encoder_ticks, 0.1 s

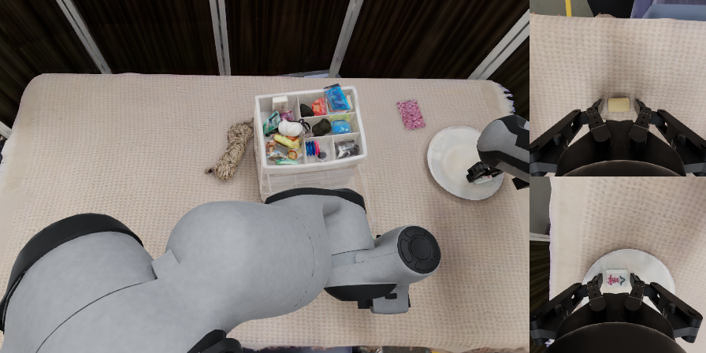R joints -26 41 1 -101 -1 142 94, 596 -533 23, 0 0 -100, -29 96 0, 56. L joints -19 36 -33 -121 36 147 52, 332 -204 20, -1 0 -100, -8 100 0, 62. Camera 239 24 860, 35 0 -94, 6 -100 2
1750,2518,2057,902,2037,3662,3112,56,1834,2458,1668,669,2455,3717,2645,62

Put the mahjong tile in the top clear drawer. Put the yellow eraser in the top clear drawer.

1751,2520,2056,903,2037,3662,3112,15,1830,2456,1675,665,2462,3726,2639,21
